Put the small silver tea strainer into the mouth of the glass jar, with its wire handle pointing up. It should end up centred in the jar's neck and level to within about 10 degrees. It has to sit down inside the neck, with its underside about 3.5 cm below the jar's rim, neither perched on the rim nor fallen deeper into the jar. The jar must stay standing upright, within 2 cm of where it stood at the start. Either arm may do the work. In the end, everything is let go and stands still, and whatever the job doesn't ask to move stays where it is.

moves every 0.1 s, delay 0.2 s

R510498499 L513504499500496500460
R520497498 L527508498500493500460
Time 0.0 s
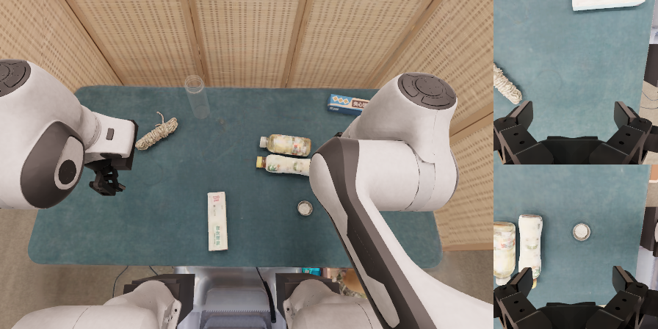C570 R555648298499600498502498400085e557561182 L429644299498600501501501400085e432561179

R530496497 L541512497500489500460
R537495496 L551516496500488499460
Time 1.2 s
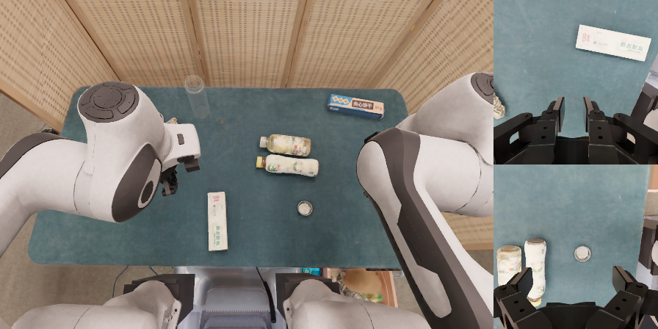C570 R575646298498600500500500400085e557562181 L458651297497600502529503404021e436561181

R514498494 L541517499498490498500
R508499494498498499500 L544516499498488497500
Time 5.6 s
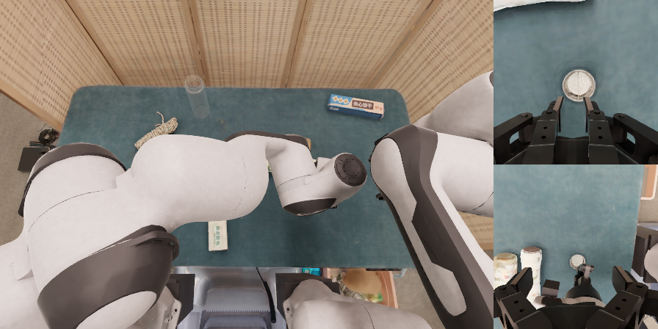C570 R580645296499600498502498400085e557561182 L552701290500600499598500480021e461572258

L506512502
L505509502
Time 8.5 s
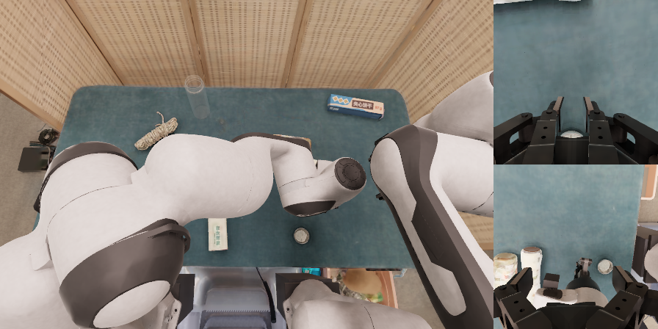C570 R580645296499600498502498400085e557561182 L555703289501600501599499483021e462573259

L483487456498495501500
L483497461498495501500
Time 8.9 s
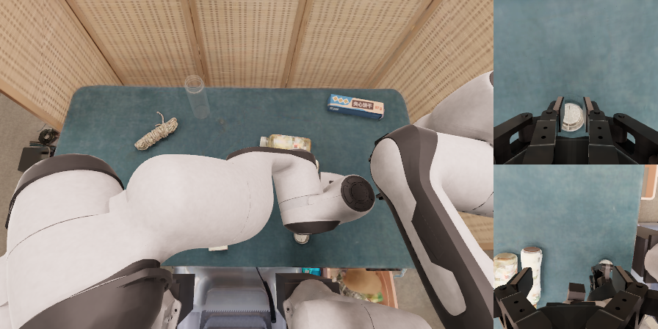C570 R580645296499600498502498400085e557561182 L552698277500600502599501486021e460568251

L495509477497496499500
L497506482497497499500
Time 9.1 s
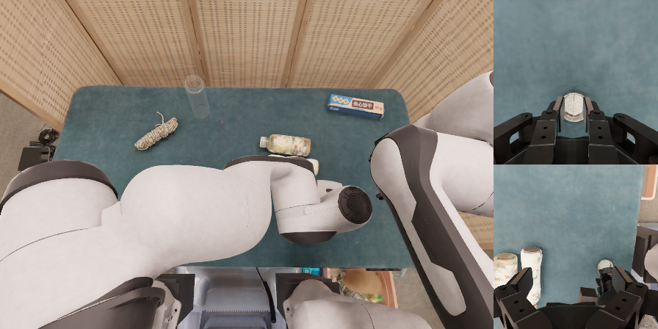C570 R580645296499600498502498400085e557561182 L550699273500600502599501487021e460567249

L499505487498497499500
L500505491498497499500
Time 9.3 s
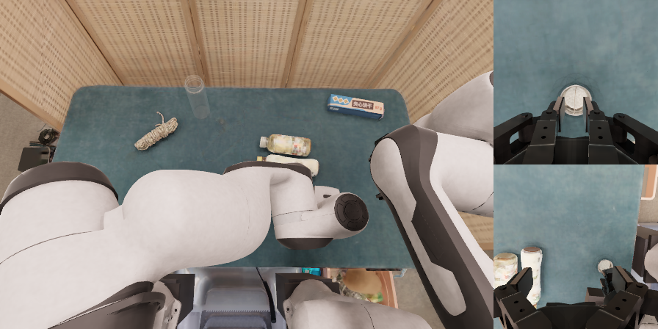C570 R580645296499600498502498400085e557561182 L550701271500600502599501488021e460567249

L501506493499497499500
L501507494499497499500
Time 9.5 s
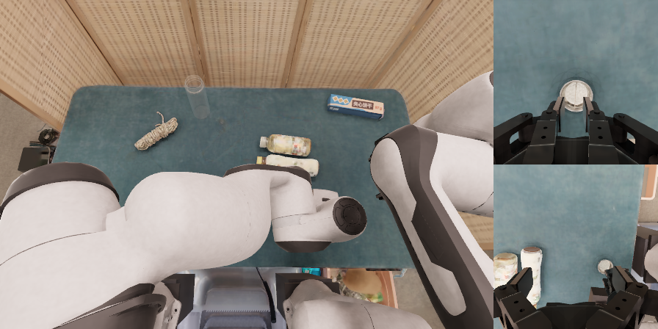C570 R580645296499600498502498400085e557561182 L549702269500600501599500488021e460567249

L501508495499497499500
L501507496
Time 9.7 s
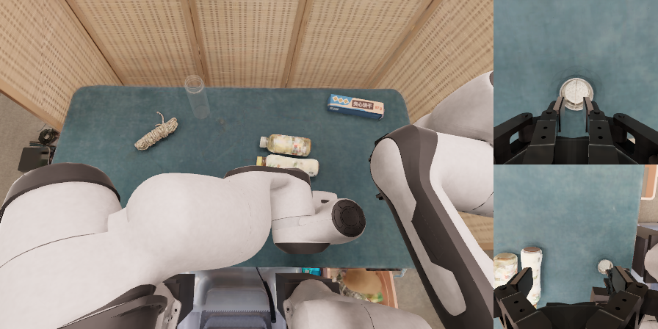C570 R580645296499600498502498400085e557561182 L549703268500600501599500489021e461567248

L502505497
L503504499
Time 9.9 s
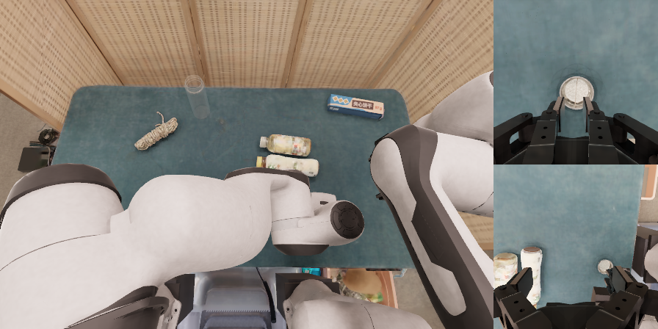C570 R580645296499600498502498400085e557561182 L549703268500600501600500490021e461567248

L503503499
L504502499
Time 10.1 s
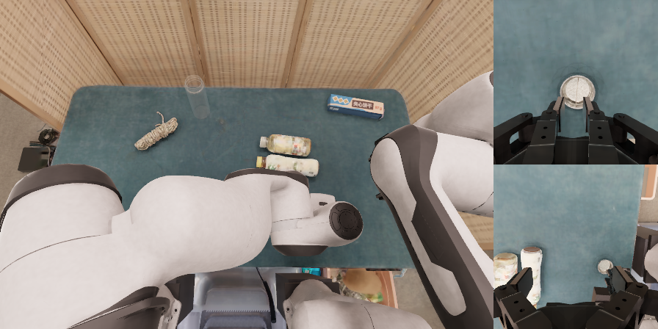C570 R580645296499600498502498400085e557561182 L548704268500600501600500491021e461567248

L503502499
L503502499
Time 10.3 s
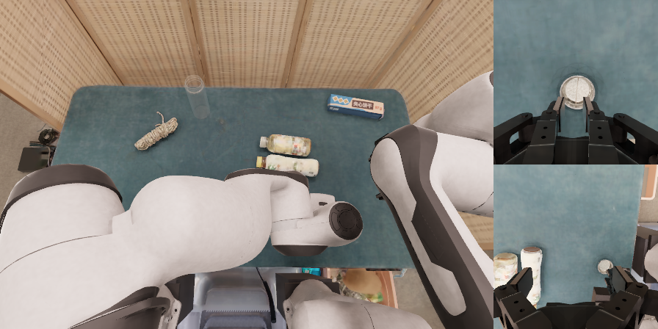C570 R580645296499600498502498400085e557561182 L549704268500600501600500491021e461567248

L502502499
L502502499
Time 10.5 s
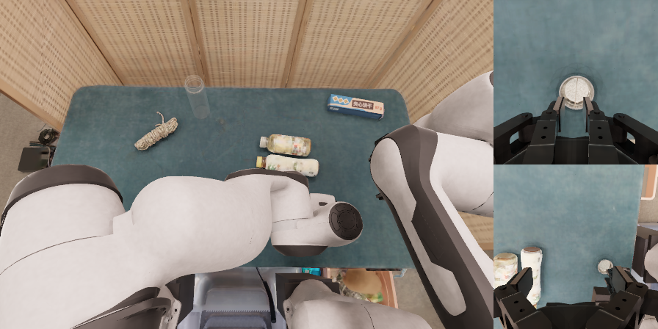C570 R580645296499600498502498400085e557561182 L549704268500600501600500491021e461567248

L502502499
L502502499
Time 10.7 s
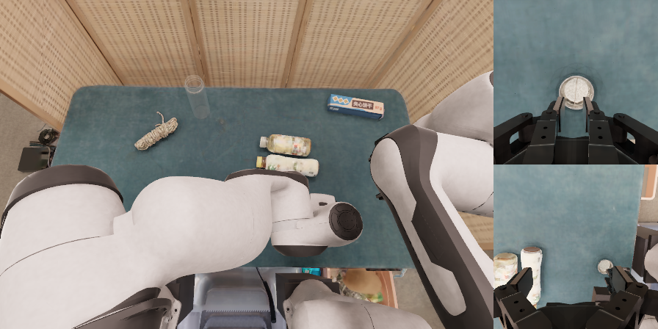C570 R580645296499600498502498400085e557561182 L549704268500600501600500491021e462567248

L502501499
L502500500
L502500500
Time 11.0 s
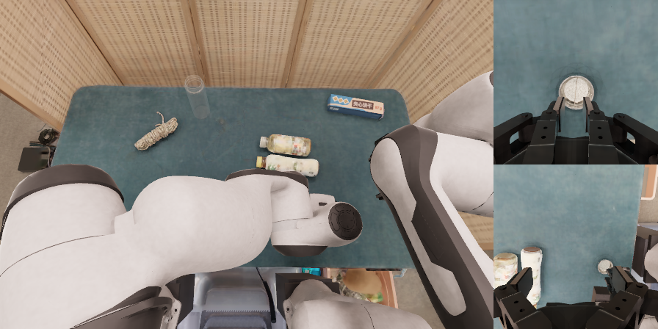C570 R580645296499600498502498400085e557561182 L549704267500600501600500491021e462567248

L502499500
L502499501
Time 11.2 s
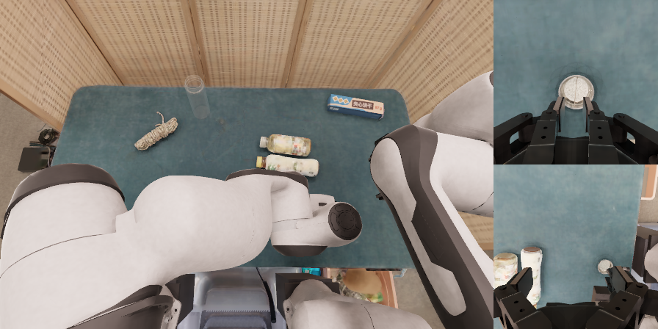C570 R580645296499600498502498400085e557561182 L549705267501600501600499491021e462567249

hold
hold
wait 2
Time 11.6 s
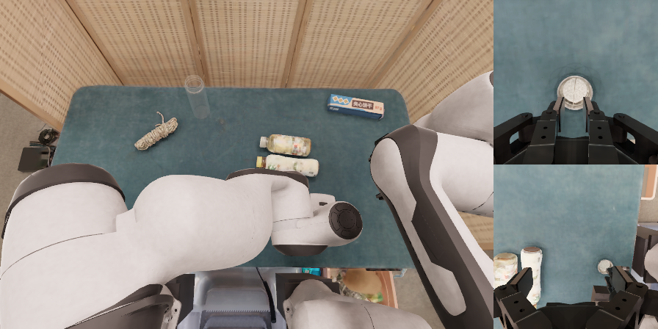C570 R580645296499600498502498400085e557561182 L549704268501600501600499491021e462567249

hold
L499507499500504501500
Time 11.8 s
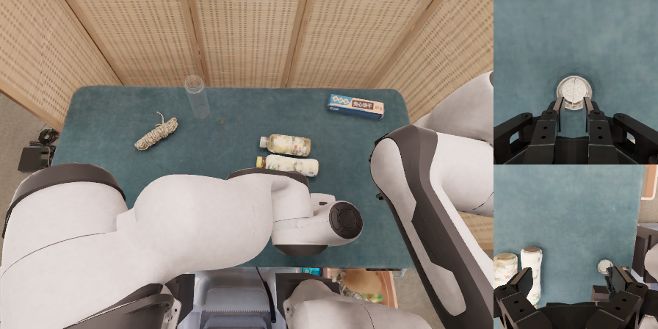C570 R580645296499600498502498400085e557561182 L549704268501600500600499492021e462567249

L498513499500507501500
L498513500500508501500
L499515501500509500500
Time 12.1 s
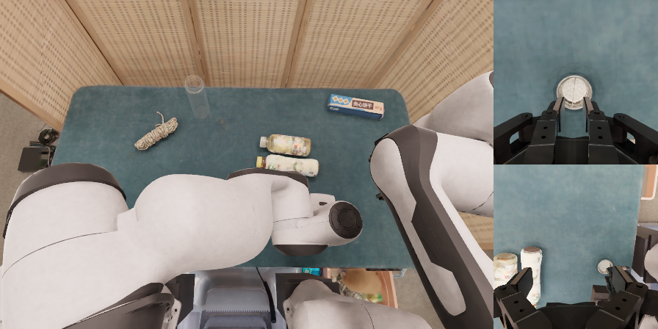C570 R580645296499600498502498400085e557561182 L549705267500600500600500491021e462568249

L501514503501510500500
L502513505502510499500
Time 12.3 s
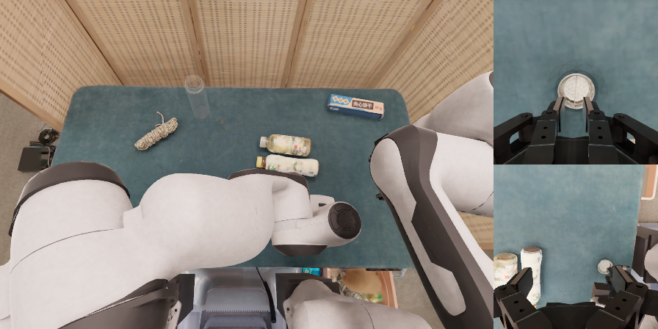C570 R580645296499600498502498400085e557561182 L549707266500600499599500488021e463568250

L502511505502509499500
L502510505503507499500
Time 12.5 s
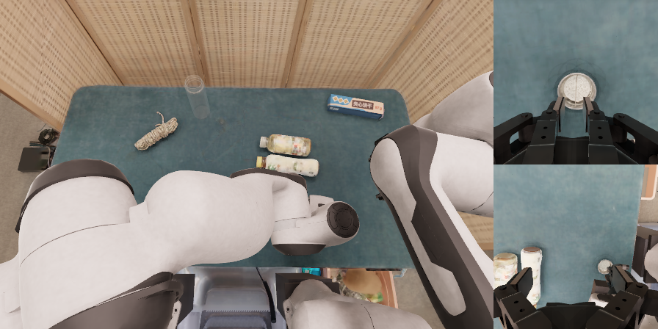C570 R580645296499600498502498400085e557561182 L548709266499600498599500484021e464570251

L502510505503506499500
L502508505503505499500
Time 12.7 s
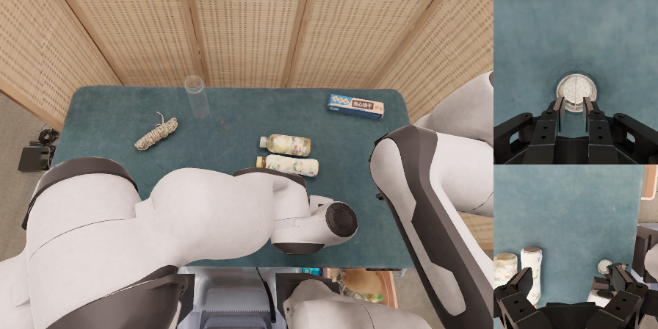C570 R580645296499600498502498400085e557561182 L548711266499600497599500483021e464570252

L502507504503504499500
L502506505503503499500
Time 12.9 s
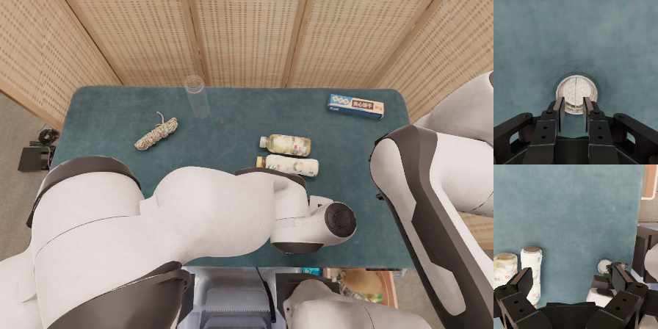C570 R580645296499600498502498400085e557561182 L548712266499600497598500481021e465571253

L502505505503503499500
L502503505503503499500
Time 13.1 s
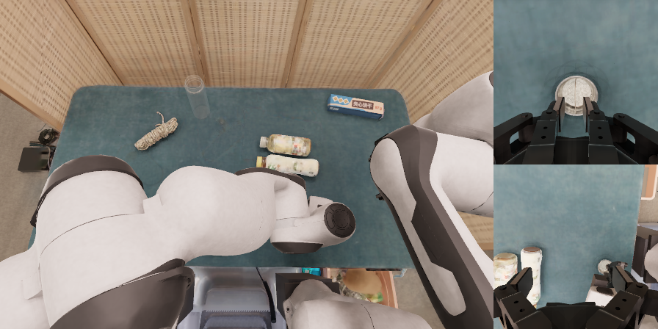C570 R580645296499600498502498400085e557561182 L548713266499600497598500481021e465572253

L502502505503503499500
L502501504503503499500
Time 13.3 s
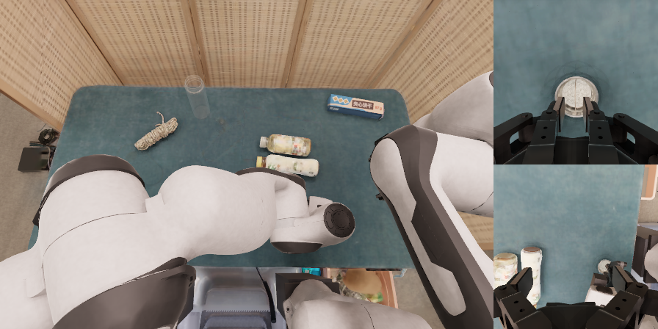C570 R580645296499600498502498400085e557561182 L548714266499600497598500481021e466572254

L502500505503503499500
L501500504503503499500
